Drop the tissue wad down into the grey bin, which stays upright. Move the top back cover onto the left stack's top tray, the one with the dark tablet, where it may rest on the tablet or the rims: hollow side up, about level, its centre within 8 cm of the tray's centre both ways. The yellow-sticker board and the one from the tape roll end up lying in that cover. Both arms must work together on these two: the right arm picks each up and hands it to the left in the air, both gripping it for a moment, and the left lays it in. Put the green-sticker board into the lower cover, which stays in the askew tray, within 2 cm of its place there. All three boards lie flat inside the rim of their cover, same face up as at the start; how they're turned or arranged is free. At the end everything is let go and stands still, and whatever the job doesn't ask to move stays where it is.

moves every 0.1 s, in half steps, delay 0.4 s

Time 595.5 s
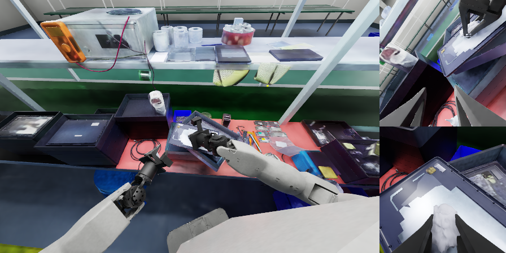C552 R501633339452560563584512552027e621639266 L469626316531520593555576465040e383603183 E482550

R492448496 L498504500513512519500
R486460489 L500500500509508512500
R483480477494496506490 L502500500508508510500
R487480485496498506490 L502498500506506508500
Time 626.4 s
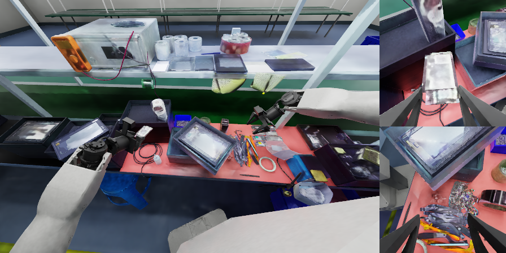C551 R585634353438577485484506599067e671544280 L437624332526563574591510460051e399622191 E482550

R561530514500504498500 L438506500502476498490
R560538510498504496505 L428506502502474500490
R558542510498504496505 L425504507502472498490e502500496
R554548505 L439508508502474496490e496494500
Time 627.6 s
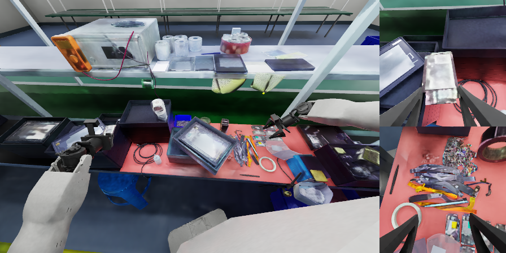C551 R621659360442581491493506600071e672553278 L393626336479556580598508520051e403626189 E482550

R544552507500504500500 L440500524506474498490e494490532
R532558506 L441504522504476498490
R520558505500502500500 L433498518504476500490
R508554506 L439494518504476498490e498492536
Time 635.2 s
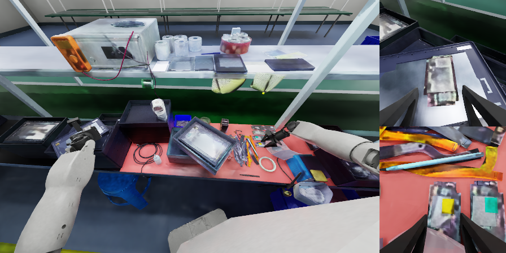C551 R632696364443582493495505600045e662594276 L355636347441549564576508564062e403625206 E482550

R486462501 L506460494
R479452509 L511452491
R477442515 L511444485
R475438519504504502490 L511444483
R485456515 L509468489
R495476514 L504490496
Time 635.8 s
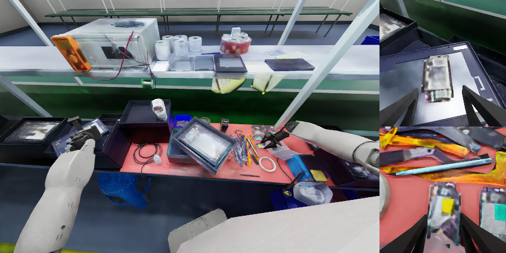C551 R629694361444582489493509599045e663591276 L358631346442550564577507563062e402624206 E482550

R499486514
R499490514
R499490514
R497490512
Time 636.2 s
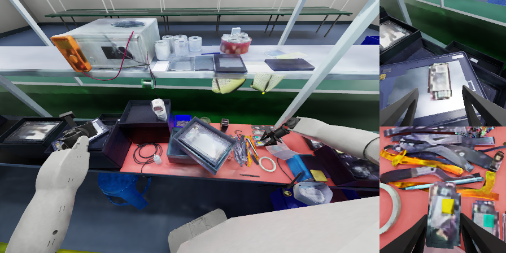C551 R626686362444582489493508599045e666585276 L359623344442549565577507564062e402624205 E482550

R500492508
R500494504
R500496502
R500496502
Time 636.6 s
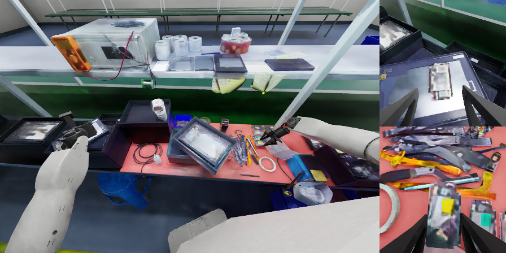C551 R625686362444582490494508600045e666584276 L359623344442549565577507564062e401624204 E482550

R500496502
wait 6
R488478497 L528496500500512500500
R478458495500498502490 L556494499498524500500
R473440490500494502490 L576494499496532502500
R474434492 L578492499496532502500
R481446491500496500490 L560492498496524502500
R479446487500496502490 L558490498498524502500e463458476
R473440486498496502490 L568492498498528502500e459450476
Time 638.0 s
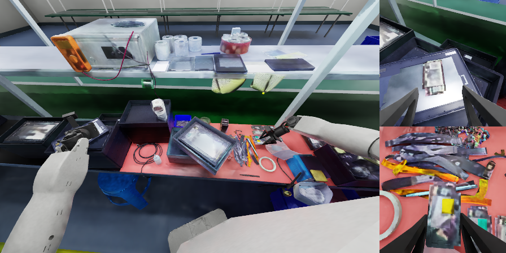C551 R621680362442581491494507600045e668580276 L367624344450550571584508553062e399622201 E482550

R475444484 L558490498498526502500
R475442488500496502490 L554482499498524504500
R471436490500496502490 L564480502500528502500
R477444487498494500490 L564484500500528502500e470458492
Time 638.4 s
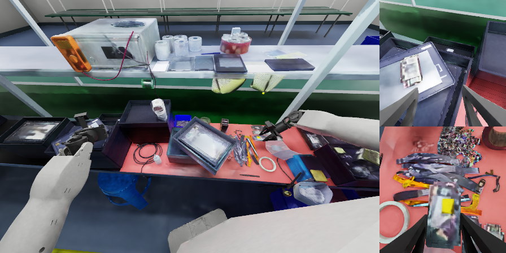C551 R616669361440580490492506599045e670569277 L383627343466554577593509535062e395617196 E482550

R475442488500496502490 L562492498498526502505e470456492
R471438488500496502490 L560488498498528504505
R475442488 L554482501500524502500
R471444488498496502490 L558480502500524502500
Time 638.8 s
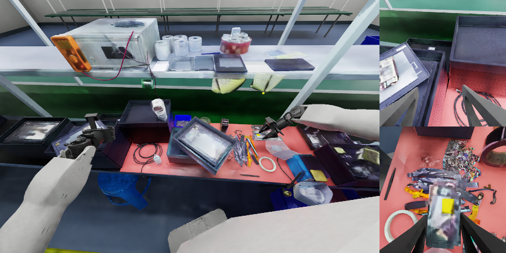C551 R609656359439578488489506599045e672556278 L397625343482555582598510515063e389610193 E482550

R463442488498496502490 L570490500498528502500
R463448490 L564494498498526502500e482468507
R459450489500496502490 L564492498498526502500e481468509
R449450489500496504490 L562482500500528502500
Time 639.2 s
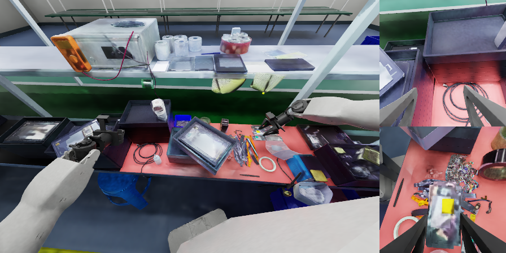C551 R603646357437577486488507599045e672547279 L407624343496556583599511497066e385605193 E482550

R451458487 L552480503502524502500
R445464489500496504490 L560484502500526502500
R439468488 L570492500498530502500
R443474487500496504490e498506504 L566496498498526500500
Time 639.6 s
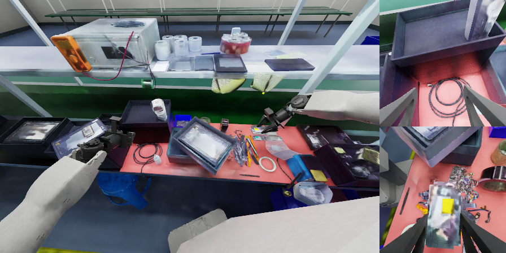C551 R595637355436575485485508599045e671542280 L421626341512559580597511478066e383602195 E482550

R437484484500496504490 L564488500500524500500
R435496480498496504490 L574490498498530500500e494484530
R439502478 L566486502500526500500e494482532
R439508476496496504490 L562484504502526502500
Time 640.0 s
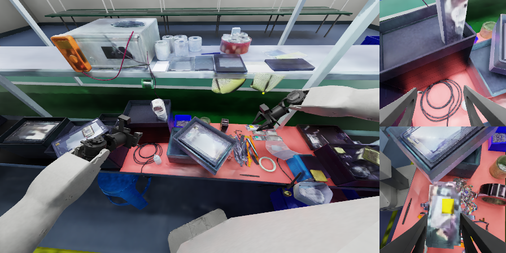C551 R584631354435574484483506598045e671543280 L432626341525561576592511462066e382600198 E482550

R461506484 L536480508504516502504
R453502487500496506490 L546488505500518500504
R463504486 L536492502500514500500
R458498491 L538494500500514500500
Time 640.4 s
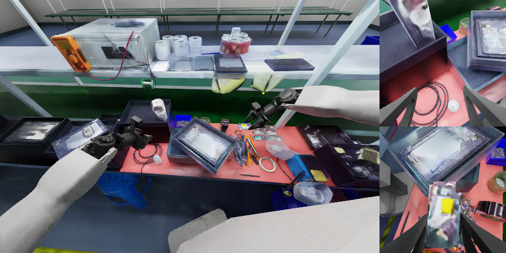C551 R573630352434573483482506598045e671554280 L445626340538562568582511444066e382598203 E482550

R445498489498498504490 L552494499500520500500
R427498488500496506490 L572492498498530500500
R425496487500496508490 L566488504500526500500e503488544
R425498483500494506490 L570486506502526500500
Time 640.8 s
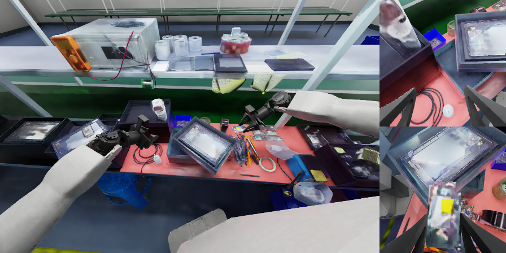C551 R567631350433572482481507598045e669566280 L452626339544563564577510437069e382598207 E482550

R425496487500494504490 L570486502500530500500
R432490492502496506490 L560488504500526500500
R428488492502496508490 L566488506500526500500
R427498486500496504490 L576492501500530500500
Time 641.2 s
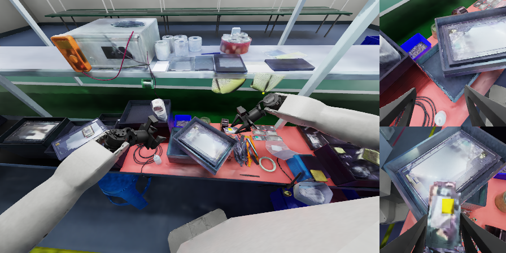C551 R554633348432571480479508597045e665581280 L465627338555564553564508424069e383598214 E482550

R435498488 L568492500500526500500
R427492488500496506490 L570490502500526500505
R425496487500494506490 L574494501498530500505
R434494494502496504490 L564494504500526500500
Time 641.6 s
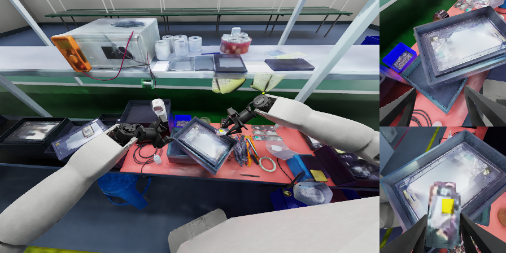C551 R542633347431569479477507597045e658592283 L476627337564566540549506413069e386597222 E482550

R438494490 L566496508502518500500
R448494491500498502490 L558500508500512500500
R454494493e465530508 L552506505500510500500
R460494494502498504490e470528506 L542504505500508500500
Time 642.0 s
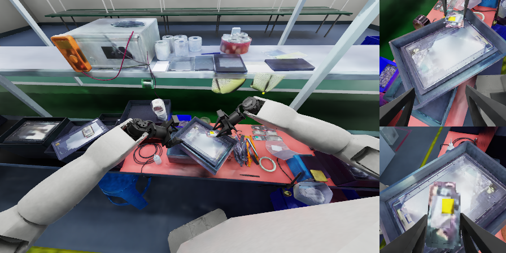C551 R528633344429567477474506596045e650601287 L489628337570566527533505406072e390598232 E482550

R474496492 L528500502500506500500
R482498495 L524498503
R484498495 L520502505
R484496497 L520504505
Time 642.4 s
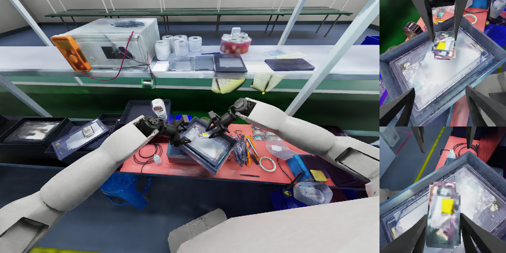C551 R520633343429566476473506596045e645607289 L498629338571566523526505404072e394599239 E482550

R482496495 L520504503
R484496497 L520502503
R484496497 L518504503
R484496497 L516504503
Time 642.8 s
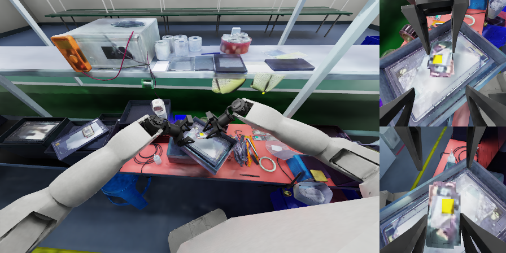C551 R517633342428566476473506596045e642609289 L502630338572566522525504403072e396600241 E482550

R488498497 L512502503
R494498498 L508498500
R498496500 L504498500
hold
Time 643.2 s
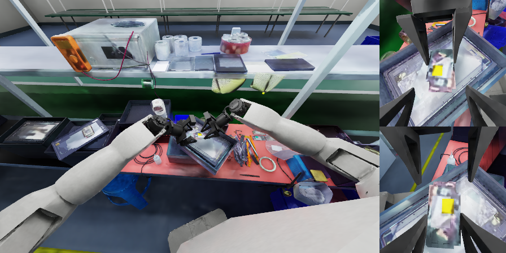C551 R515633342428566476473506596045e640610290 L504630339572566522525505403072e397601243 E482550

R498496498 L502496500
R498496498 L502498500
hold
L502496500
L502496500
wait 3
L504502500500500500483
L508506500500500500483
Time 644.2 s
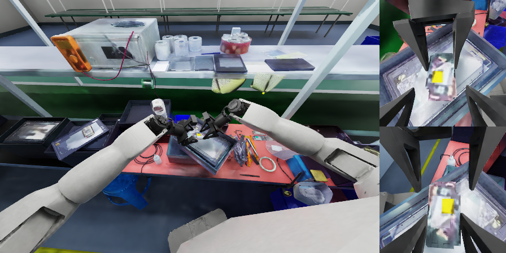C551 R514633341429566476473506596045e640611290 L505631340572566522525505403072e398601244 E482550

L508506498500500500490
L506504498500500500477
L502502498500500500477
L500500498500500500487
L500498498500500500487
